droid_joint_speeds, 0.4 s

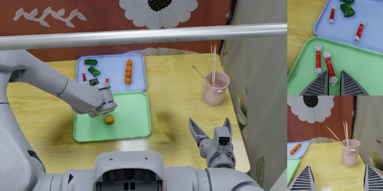R joints -143 5 8 -166 4 -25 6, 356 -265 158, 93 -2 -37, -3 -100 -1, 119. L joints -41 26 143 -127 -165 -37 52, 506 139 23, 44 15 -88, 33 -94 0, 26. Camera -236 -16 1149, 58 -2 -81, -4 -100 0

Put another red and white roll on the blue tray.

[0.00, 0.00, 0.00, 0.00, 0.00, 0.00, 0.00, 0.01, 0.02, 0.06, -0.02, 0.02, 0.06, 0.04, 0.03, 0.78]
